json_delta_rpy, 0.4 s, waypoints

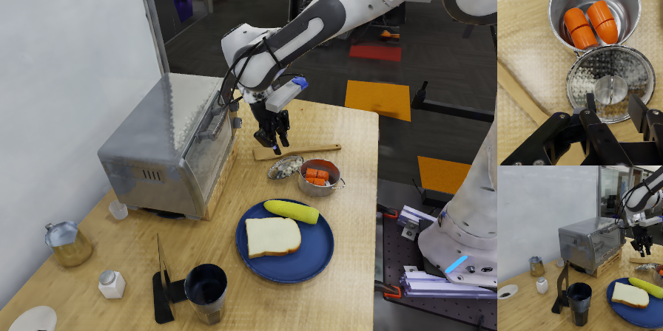R 475 -128 99, -44 6 -90, 35 93 -10, 39. Camera 365 550 653, 22 -70 -68, -95 -30 0

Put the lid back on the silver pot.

{"arm": {"position": {"x": 1.9, "y": 4.9, "z": -2.5}, "rotation": {"roll": 0.8, "pitch": 1.5, "yaw": -1.8}, "grip": 0.45}}
